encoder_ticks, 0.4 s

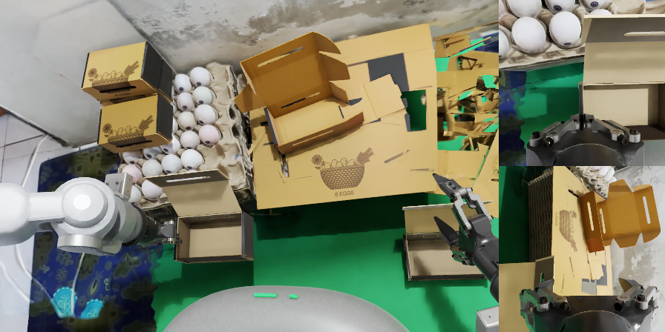R joints -35 6 -58 112 -18 -7 29, 366 -257 268, 75 47 -47, 51 6 86, 96. L joints 154 31 -78 -119 -143 9 -51, 283 233 206, 2 0 -100, 10 -99 0, 6. Camera 161 -203 1006, 32 33 -89, 10 -94 -32
1644,2112,1384,3319,1843,1970,2374,96,3799,2405,1158,699,418,2148,1462,6

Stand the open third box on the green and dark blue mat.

1644,2112,1384,3319,1843,1970,2374,97,3766,2319,1251,713,506,2195,1541,3
